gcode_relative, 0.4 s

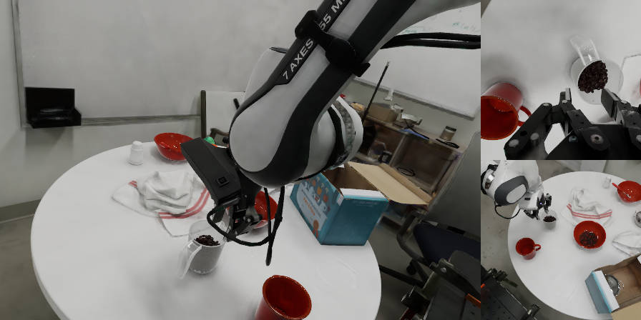R 526 143 132, 13 -2 -99, 97 -18 13, 42. Camera 247 497 485, 57 -71 -41, -69 -69 24

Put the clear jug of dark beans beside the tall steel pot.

G91 G1 X-0.2 Y-0.4 Z0.0 A0.0 B0.0 C0.0 S42.1
